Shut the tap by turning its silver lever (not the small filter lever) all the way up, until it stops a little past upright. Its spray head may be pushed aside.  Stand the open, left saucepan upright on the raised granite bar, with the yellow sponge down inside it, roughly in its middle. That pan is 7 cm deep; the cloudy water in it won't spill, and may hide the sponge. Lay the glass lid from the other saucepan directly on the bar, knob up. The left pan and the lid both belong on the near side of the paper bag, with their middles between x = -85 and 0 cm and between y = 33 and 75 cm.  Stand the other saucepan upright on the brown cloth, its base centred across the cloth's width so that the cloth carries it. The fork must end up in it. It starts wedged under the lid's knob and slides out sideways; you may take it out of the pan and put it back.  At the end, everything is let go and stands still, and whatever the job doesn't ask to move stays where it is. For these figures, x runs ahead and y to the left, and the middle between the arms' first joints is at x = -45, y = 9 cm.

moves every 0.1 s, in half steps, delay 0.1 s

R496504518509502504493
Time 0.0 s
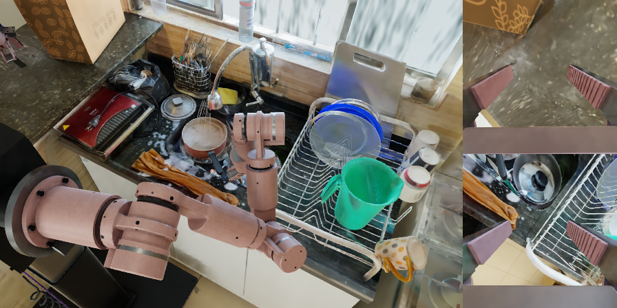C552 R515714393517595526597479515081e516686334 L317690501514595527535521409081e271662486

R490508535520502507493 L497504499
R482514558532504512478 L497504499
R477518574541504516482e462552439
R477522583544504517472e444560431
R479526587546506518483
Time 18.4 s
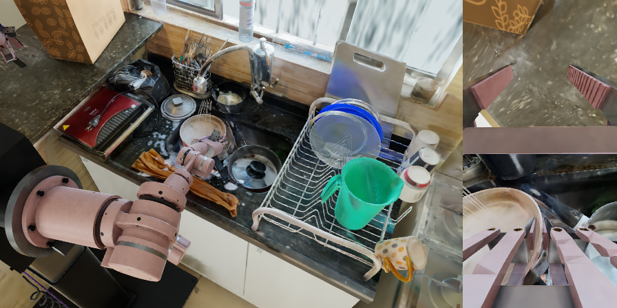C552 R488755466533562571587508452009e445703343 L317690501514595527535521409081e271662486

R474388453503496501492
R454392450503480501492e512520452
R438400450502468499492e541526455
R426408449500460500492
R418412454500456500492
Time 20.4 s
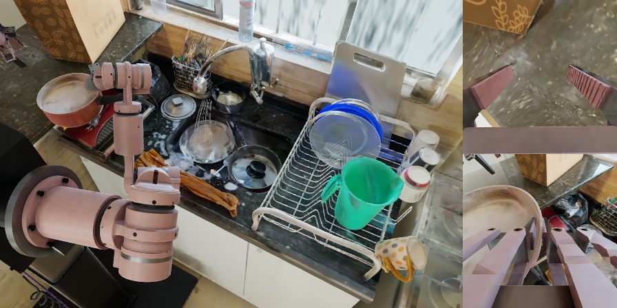C552 R389682456457566562586509550009e437680369 L317690501514595527535521409081e271662486

R373504506502492499492
R369508503500492500492
R368508502498492501492e465452510
R373508501500492500492e473444517
R433504503e490464515 Le500500500
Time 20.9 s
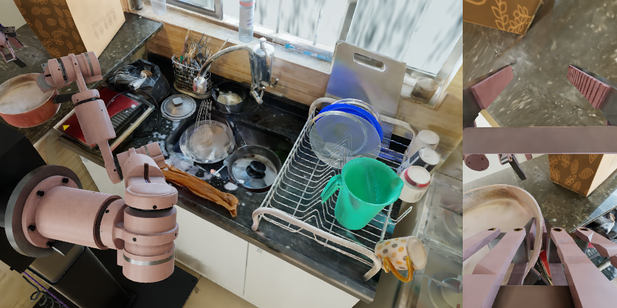C552 R355683458453565559583509556009e429670371 L317690501514595527535521409081e271662486

R483500498e508484514 Le500500500
Re517492514 Le500500500
R452502504
R451504502e484464509 Le500500500
R457514496498496501492e499474510
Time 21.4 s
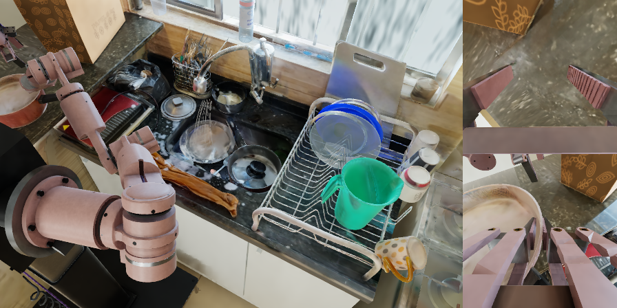C552 R342684457452565558581509557009e428663374 L317690501514595527535521409081e271662486

R482516505e506484511 Le500500500
R472520499
R478532501
R490538499
R500522500e519500510
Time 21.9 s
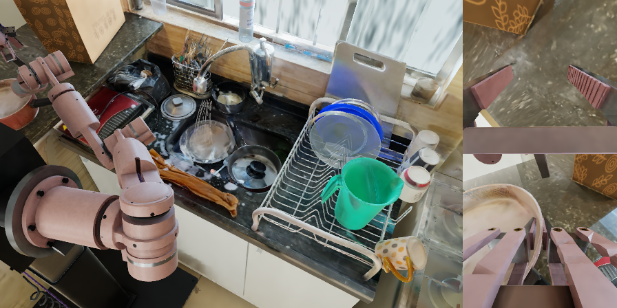C552 R338691459452565558581508558009e427660375 L317690501514595527535521409081e271662486

R502508499e518492513
R504500503
hold
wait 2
R500500500500498500516
R500498500500498500516
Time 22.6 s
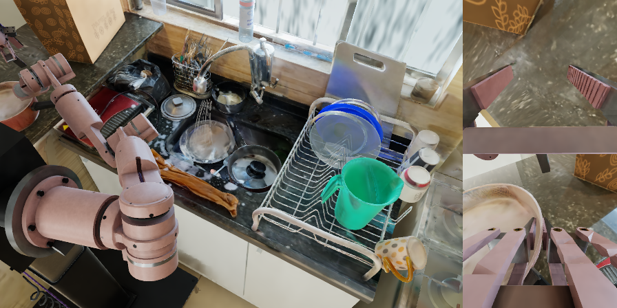C552 R337692458451565558581509558009e429660376 L317690501514595527535521409081e271662486

R500498500500500500514
Re507492505
Re508494507
hold
hold
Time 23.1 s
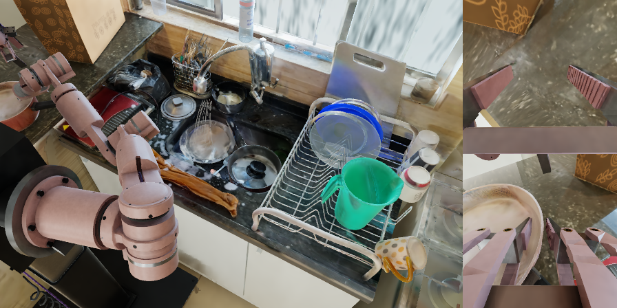C552 R337691458451565558581509559023e430659377 L317690501514595527535521409081e271662486

hold
R502478499500500500505
R502456499500500500505
R507436501500502500510
R512426498500502500508e510448522
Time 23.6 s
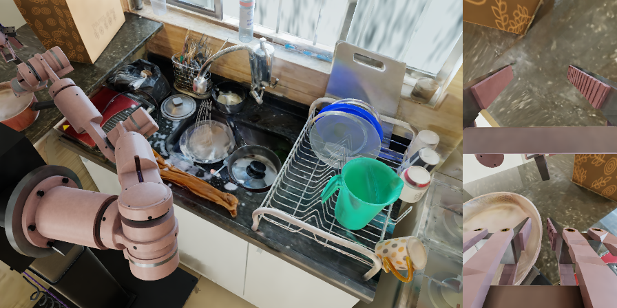C552 R338685458451566558581508558027e430656378 L317690501514595527535521409081e271662486

R540450498499506498506e532466526
R572480502498510492500
R602500499495516491500
R621506495493520492500
R631510497492520490500
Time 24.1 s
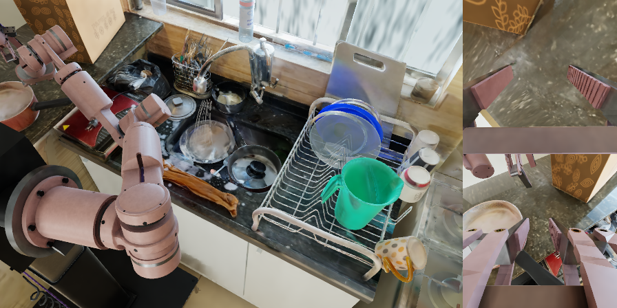C552 R359677457462570560587507548033e441652383 L317690501514595527535521409081e271662486

R631508497491520489500
R631512494492520490500
R631516494492520490500
R629526493492522490500
R626532492492522493500
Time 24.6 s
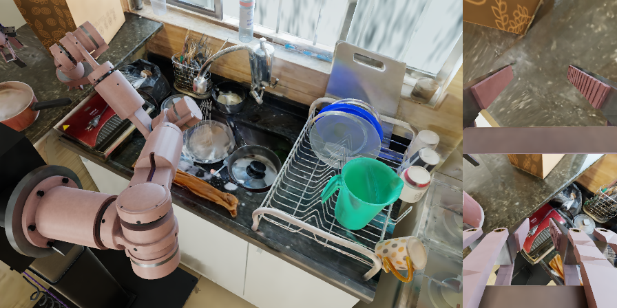C552 R393681455480577560595501530033e458656386 L317690501514595527535521409081e271662486

R624542489492522493500
R623550487492522493500
R618560486492522493500
R614566483491522496500
R613568481491522496500
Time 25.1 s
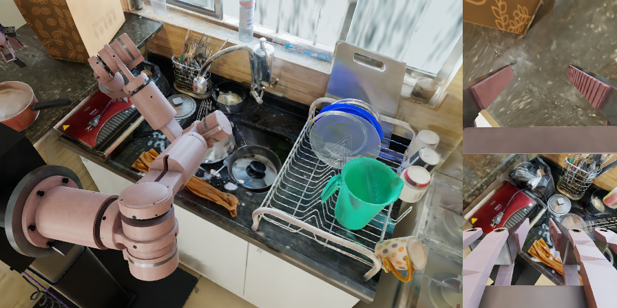C552 R425695451496583556599498510033e475664382 L317690501514595527535521409081e271662486

R614568483490522494500
R611570482490522494500
R613570481491522496500e550542459
R613568481491522496500e547540456
R612570479491522496500
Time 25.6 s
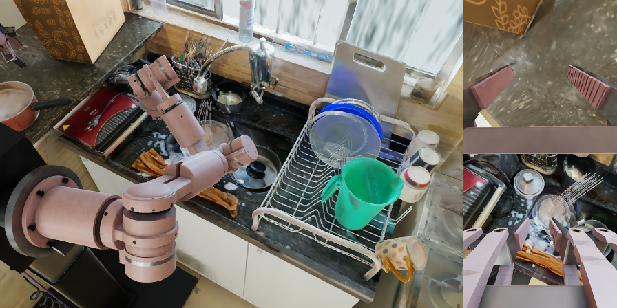C552 R455713447510587548599494490033e489673373 L317690501514595527535521409081e271662486

R611570482491522496500
R613568481491522496500
R607576482493520495500
R600586486493516495500
R583592489495510498500
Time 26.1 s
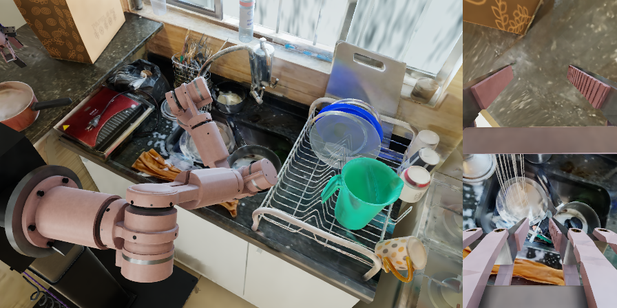C552 R483733443522589539596488473033e499680362 L317690501514595527535521409081e271662486

R569594492497506499500
R545574494
R527552494e497520479
R512524498
R502506499
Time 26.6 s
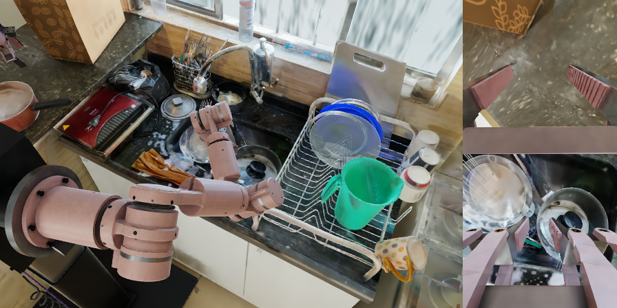C552 R494750442524590537595487471033e502685354 L317690501514595527535521409081e271662486

hold
hold
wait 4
R502516504
R504532507
R505548509
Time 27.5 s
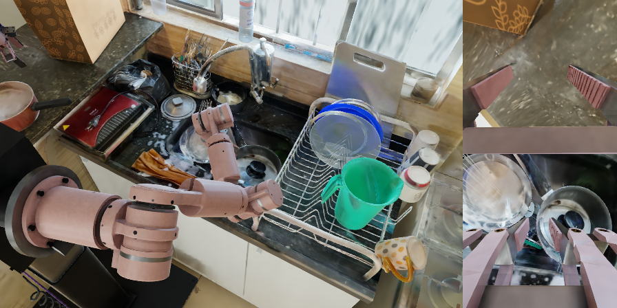C552 R494752444523589538595488471033e501686353 L317690501514595527535521409081e271662486

R506560511
R504556507
R502548504
R501538502
R501530502
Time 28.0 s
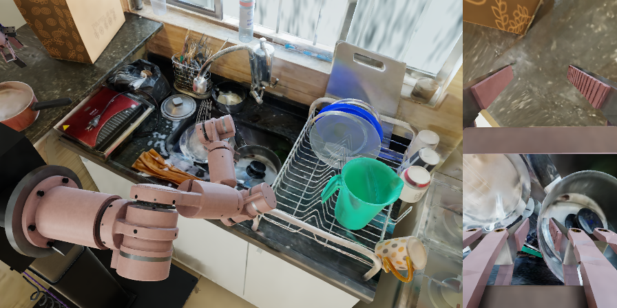C552 R496765446523590538595488471033e498689353 L317690501514595527535521409081e271662486

R500518500500500500468
R499508498500500500468
R500502500500500500478
R498500501500500500495
R498500501500500500495
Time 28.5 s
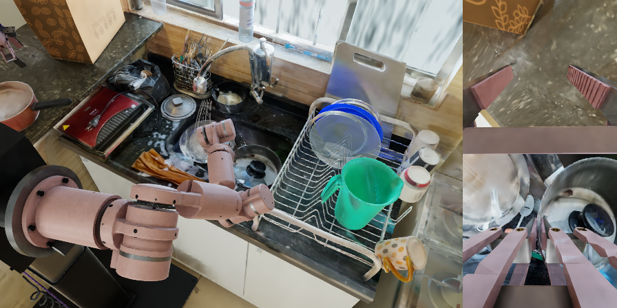C552 R496767446524590538595488470006e497690352 L317690501514595527535521409081e271662486

R500500500500498500495
hold
hold
hold
R499492494494494497495
R496484489487486493495
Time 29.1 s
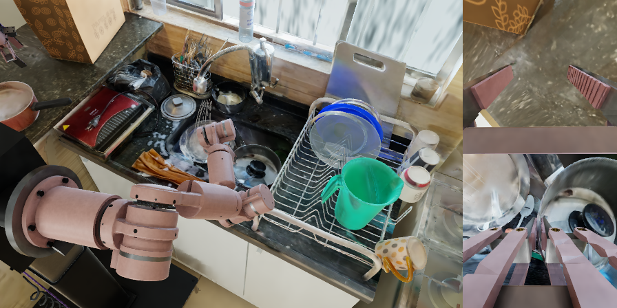C552 R495767445523590536595486473006e498689352 L317690501514595527535521409081e271662486

R496482480489474492495
R495482475493464495495
R499484469496458497494
R501484468499456498494
R502464474504464498493
